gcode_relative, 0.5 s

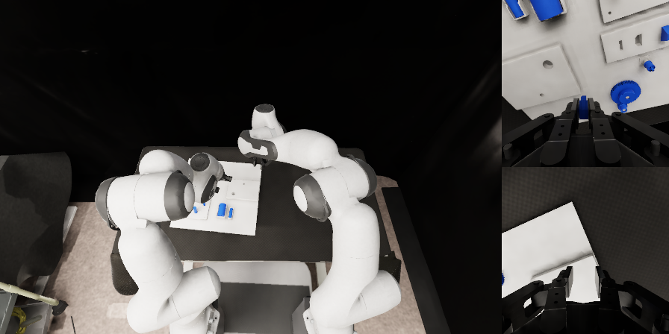R 607 4 135, -8 5 -100, -49 -87 0, 28. L 551 171 111, 39 -14 -91, 37 93 2, 11. Camera -154 41 1202, 57 0 -82, 0 -100 0

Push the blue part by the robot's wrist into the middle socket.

T1 G91 G1 X-0.9 Y-21.3 Z0.9 A-1.6 B-3.0 C0.1 S27.9
T2 G91 G1 X-16.8 Y60.1 Z-12.7 A3.5 B1.7 C9.5 S0.0
